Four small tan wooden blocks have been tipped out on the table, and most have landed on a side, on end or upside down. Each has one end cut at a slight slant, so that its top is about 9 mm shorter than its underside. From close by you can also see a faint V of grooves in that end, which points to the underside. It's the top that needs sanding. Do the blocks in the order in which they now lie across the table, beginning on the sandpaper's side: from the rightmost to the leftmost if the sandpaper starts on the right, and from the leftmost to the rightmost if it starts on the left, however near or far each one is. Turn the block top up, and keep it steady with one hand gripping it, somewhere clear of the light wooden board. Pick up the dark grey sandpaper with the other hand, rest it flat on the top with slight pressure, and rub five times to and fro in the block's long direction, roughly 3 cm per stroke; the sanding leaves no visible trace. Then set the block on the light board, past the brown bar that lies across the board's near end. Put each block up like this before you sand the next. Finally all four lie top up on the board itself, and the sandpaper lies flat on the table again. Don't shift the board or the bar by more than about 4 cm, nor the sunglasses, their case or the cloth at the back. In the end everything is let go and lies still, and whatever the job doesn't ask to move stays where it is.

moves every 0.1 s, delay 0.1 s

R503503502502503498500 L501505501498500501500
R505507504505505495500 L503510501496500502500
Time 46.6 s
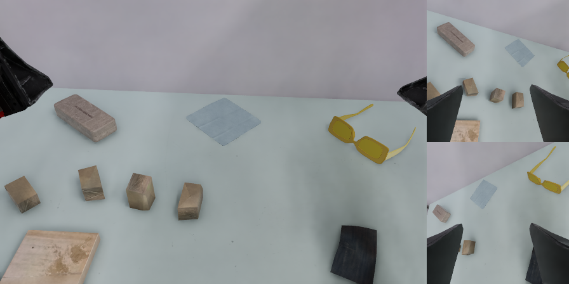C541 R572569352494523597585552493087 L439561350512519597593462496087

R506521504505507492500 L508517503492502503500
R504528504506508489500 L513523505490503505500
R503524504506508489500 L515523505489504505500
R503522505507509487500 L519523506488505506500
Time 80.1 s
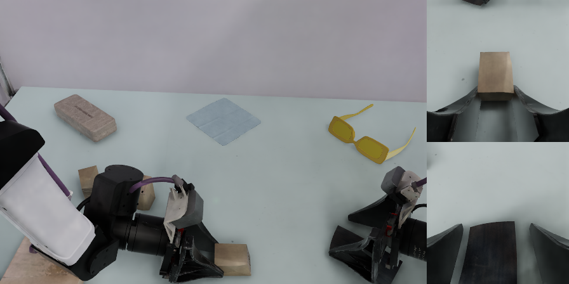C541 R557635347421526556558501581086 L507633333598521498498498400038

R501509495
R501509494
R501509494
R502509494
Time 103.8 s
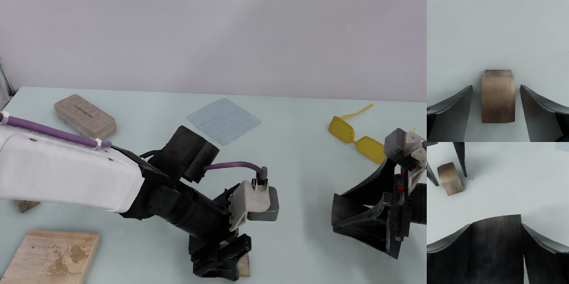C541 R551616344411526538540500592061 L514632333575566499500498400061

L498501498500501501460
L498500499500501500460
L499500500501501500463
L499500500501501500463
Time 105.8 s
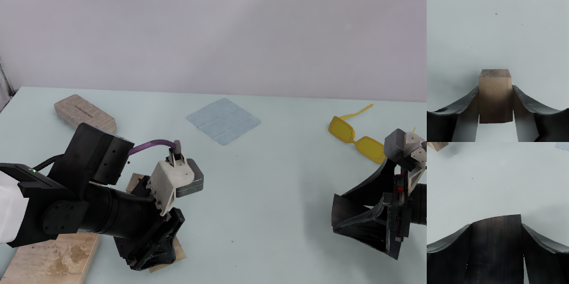C541 R551616344411526538540500592061 L485623334565568533547497412038

L456495516502476499490
L455495516502476500490
L457497514501477500490
L455497513500476500490
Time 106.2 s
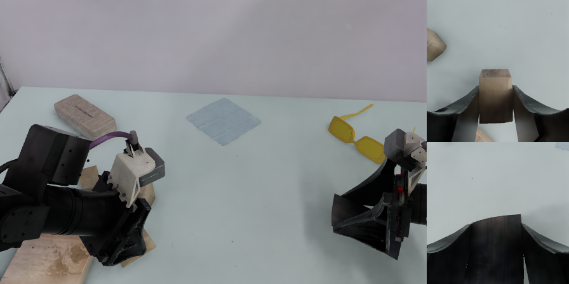C541 R551616344411526538540500592061 L471620337557566548565499424038

L452498511499476500490
L454499510499477500490
L452499509499476501490
L452499509499476501490
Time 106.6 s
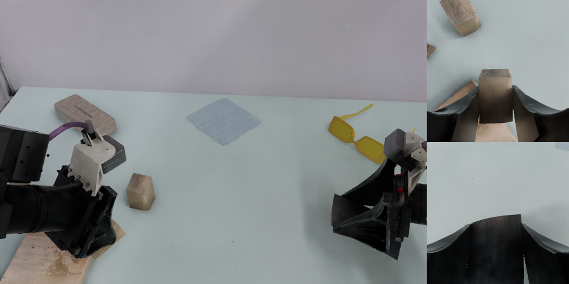C541 R551616344411526538540500592061 L458618340547566559579499438038

L454500508498477500490
L451500509499476500490
L451500509499475500490
L457500508499477500490
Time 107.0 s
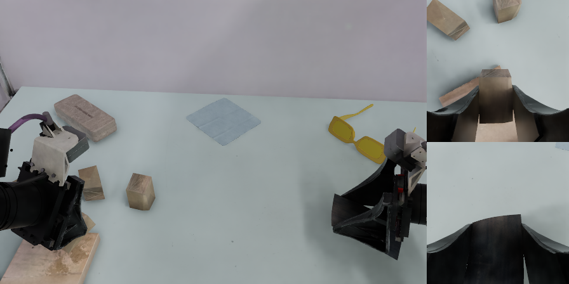C541 R551616344411526538540500592061 L447617341536565566588500453038

L459500508500476500490
L463501508500476500490
L465502508501477500490
L473501508501482500490
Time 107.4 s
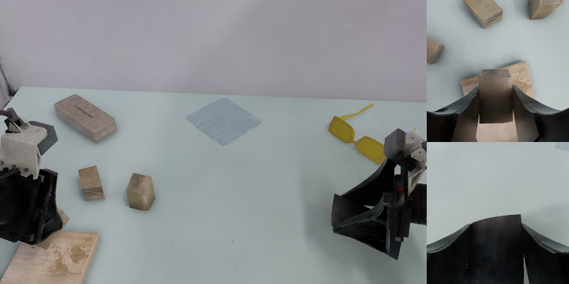C541 R551616344411526538540500592061 L437617343523566572595500469038

L478505507501483500490
L482506508501484500490
L483508507501484500490
L485506509502486500490
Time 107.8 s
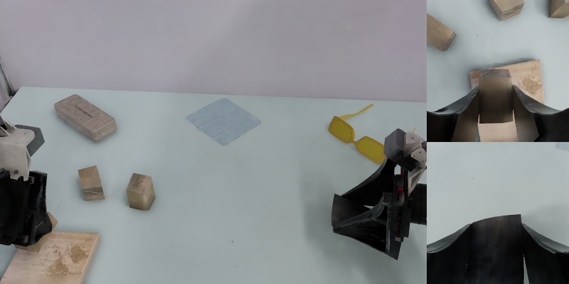C541 R551616344411526538540500592061 L432619342514568572598499482038

L488506510503489500490
L490507511503491500490
L491508511503493500490
L492508511503494500490
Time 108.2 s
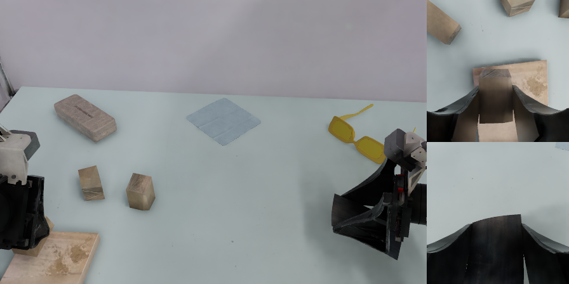C541 R551616344411526538540500592061 L431621341511568573599499486038

L492507511503494500490
L492504511503494500490
L492501512503494500490
L492500511503494500490
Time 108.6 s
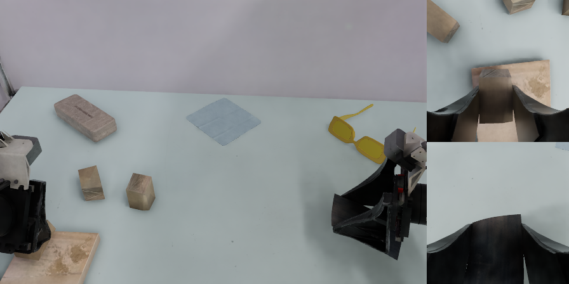C541 R551616344411526538540500592061 L431623341511568573599499486038

L492500511503494500490
L492501510502494500490
L493500509502495500490
L494499506502496500490
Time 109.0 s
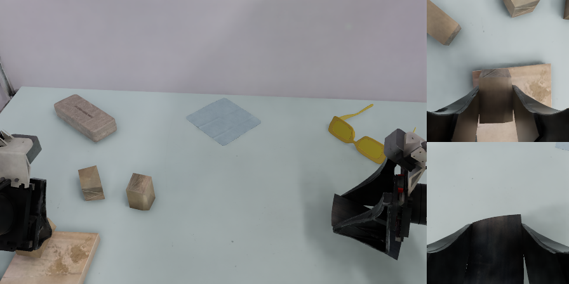C541 R551616344411526538540500592061 L430624343510567573599499488038

L496497505502498501490
L498497503
hold
hold
